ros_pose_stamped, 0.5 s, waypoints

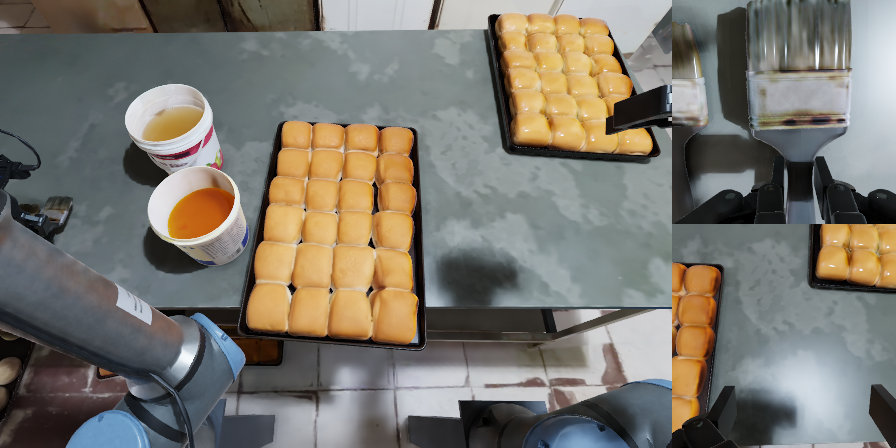R 374 -376 422, 49 -2 -87, -2 -100 1, 88. L 410 689 40, 0 1 -100, -4 -100 -1, 22. Camera 63 -1 753, 47 2 -88, 1 -100 -2
right_pose: {position: {x: 0.3736, y: -0.3757, z: 0.4222}, orientation: {x: 0.968, y: -0.008, z: 0.253, w: 0.007}}
right_gripper: {position: 0.0876}
left_pose: {position: {x: 0.4097, y: 0.6886, z: 0.0396}, orientation: {x: -1.000, y: 0.022, z: 0.001, w: 0.003}}
left_gripper: {position: 0.0219}

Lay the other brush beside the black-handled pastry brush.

left_pose: {position: {x: 0.4043, y: 0.6900, z: 0.0255}, orientation: {x: -1.000, y: 0.018, z: 0.002, w: 0.002}}
left_gripper: {position: 0.0000}
